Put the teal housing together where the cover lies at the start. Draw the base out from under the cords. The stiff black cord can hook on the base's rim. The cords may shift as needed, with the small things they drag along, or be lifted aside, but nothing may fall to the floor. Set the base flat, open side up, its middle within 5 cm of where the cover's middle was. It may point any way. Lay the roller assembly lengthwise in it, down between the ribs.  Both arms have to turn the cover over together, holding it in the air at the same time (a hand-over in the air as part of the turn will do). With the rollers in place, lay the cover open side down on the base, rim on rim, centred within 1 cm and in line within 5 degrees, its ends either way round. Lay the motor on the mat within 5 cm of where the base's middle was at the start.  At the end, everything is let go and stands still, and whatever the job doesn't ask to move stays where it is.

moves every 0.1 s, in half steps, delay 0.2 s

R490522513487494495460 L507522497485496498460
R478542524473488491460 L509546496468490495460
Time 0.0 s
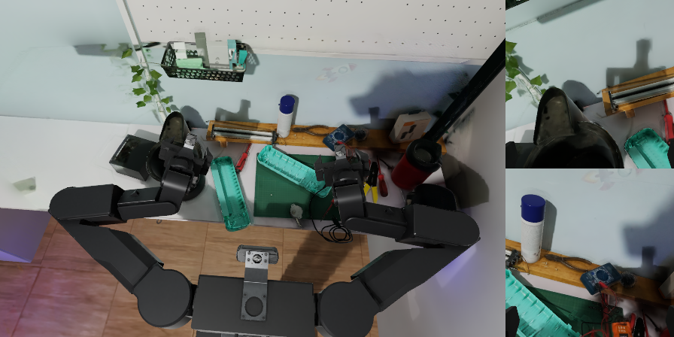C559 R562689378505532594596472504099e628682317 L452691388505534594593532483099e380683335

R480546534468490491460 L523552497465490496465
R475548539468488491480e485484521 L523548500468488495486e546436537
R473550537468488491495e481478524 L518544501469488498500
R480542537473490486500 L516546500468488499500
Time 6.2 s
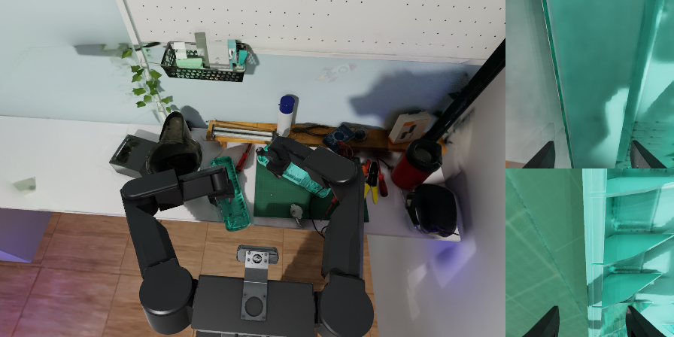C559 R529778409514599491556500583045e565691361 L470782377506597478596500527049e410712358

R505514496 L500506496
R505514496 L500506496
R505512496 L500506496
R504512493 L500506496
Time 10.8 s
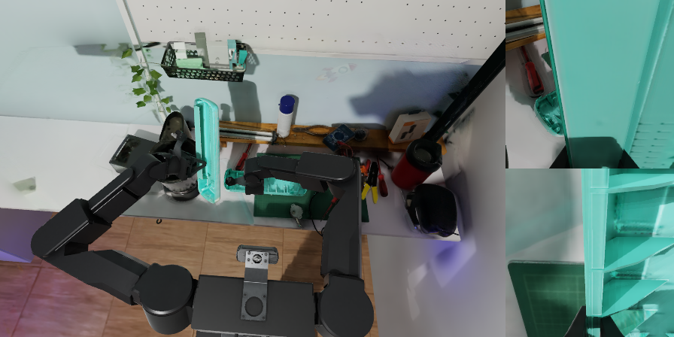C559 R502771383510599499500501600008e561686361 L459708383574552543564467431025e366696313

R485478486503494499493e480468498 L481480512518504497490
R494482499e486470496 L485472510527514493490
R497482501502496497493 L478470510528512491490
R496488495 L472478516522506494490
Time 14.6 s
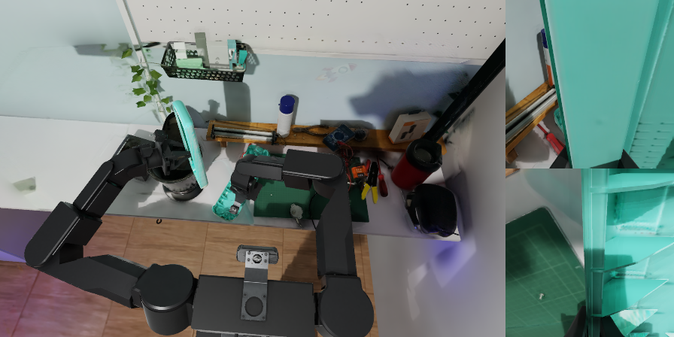C559 R496766381510598518408502539008e553686362 L453697387588525542544497410025e364697307

R478512498493468508493e493488500
R487504499497460501493
R491498511504458498493
R497502517505460496493
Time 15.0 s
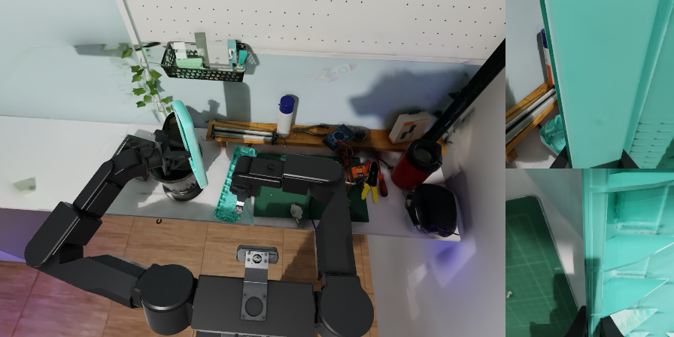C559 R492768383501599514401498515008e552688362 L453697387588525542544497410025e364697307

R497508517503462495493e467446489
R496510519503462495493e472460493
R494508522505462496493
R492510521503464499493
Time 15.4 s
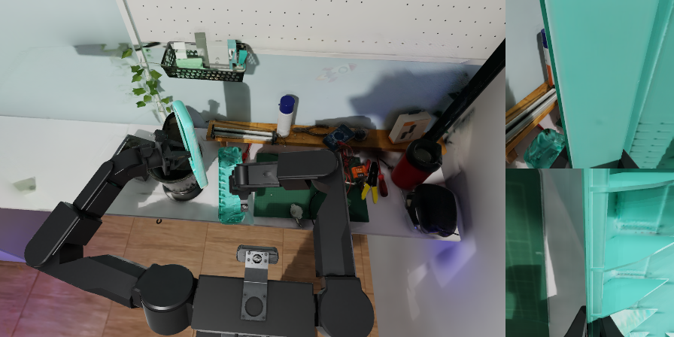C559 R489769386497599516401499486008e547677361 L453697387588525542544497410025e364697307

R498524520504474498493
R501532517504486498493e505536508
R500536516501490498493e513550510
R495534501495498504493
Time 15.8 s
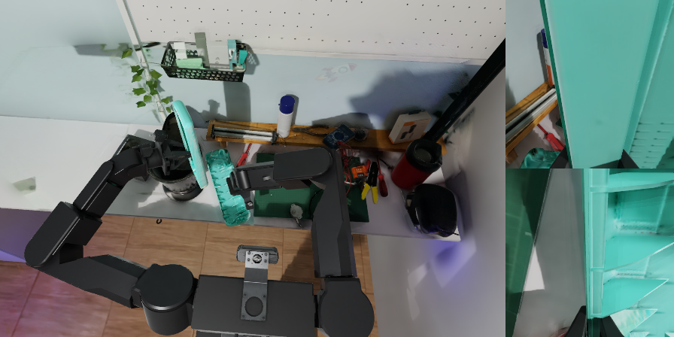C559 R488771389496598518407503464008e544675360 L453697387588525542544497410025e364697307

R501530505
R505520512
R505524512e521542508
R506528506e524548507
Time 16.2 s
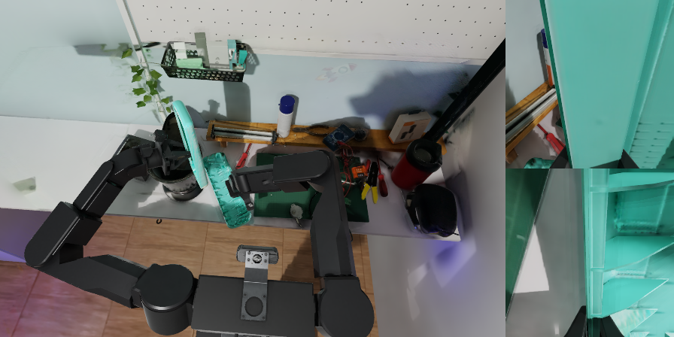C559 R487775388495599516408501462008e544681361 L453697387588525542544497410025e364697307

R504530498494506506493
R508524507
R506516513
R507514511
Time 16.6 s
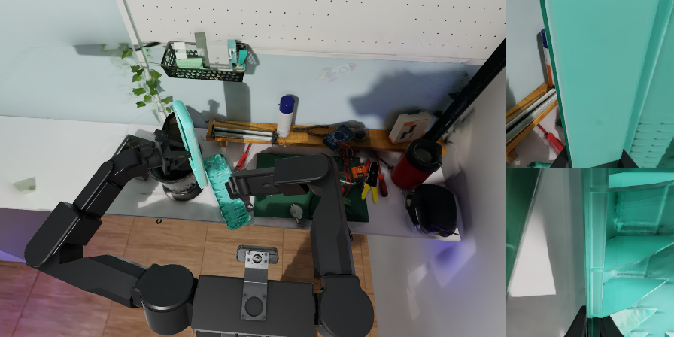C559 R486779388495599516408501461008e545685362 L453697387588525542544497410025e364697307

R508512510e517524503
R507510509499504502533e517524503
R505512503498506503533
R509510508499504502526
